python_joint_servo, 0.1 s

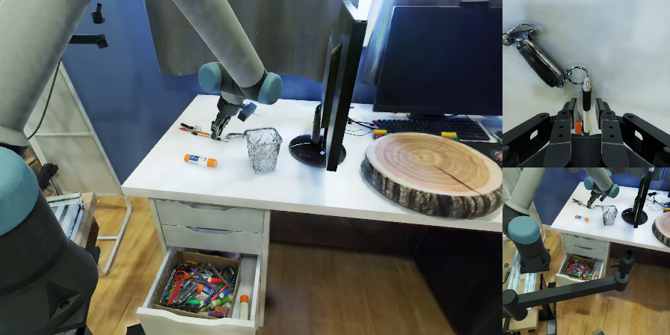R joints -143 -46 94 -131 -66 74, 364 565 29, -33 26 -91, -62 -78 0, 24. Camera 237 -313 490, 23 79 -57, 96 -27 1
arm.servo_j([-2.498, -0.803, 1.642, -2.294, -1.155, 1.291])
arm.gripper.move(0.024)

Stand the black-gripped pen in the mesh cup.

arm.servo_j([-2.498, -0.797, 1.644, -2.301, -1.155, 1.292])
